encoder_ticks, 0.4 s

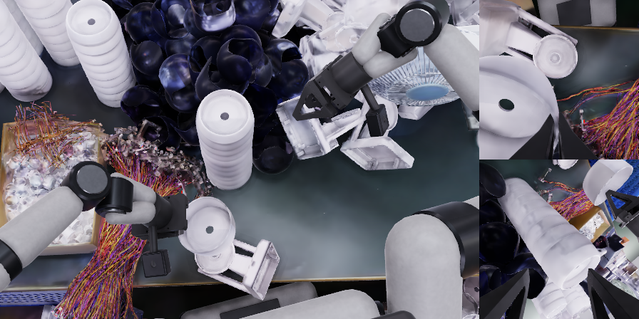R joints -34 60 -12 -119 -76 -88 3, 378 -141 364, -3 63 -77, -56 63 54, 51. L joints 45 126 62 -138 -10 -50 -39, 268 125 199, -15 -28 -95, 19 94 -30, 4. Camera 25 69 1147, 35 -9 -93, -26 -97 0
1663,2731,1912,694,1182,1047,2083,51,2563,3485,2750,479,1937,1474,1604,4

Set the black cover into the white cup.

1664,2688,1825,621,819,1050,2268,52,2593,3534,2752,448,1886,1533,1585,0
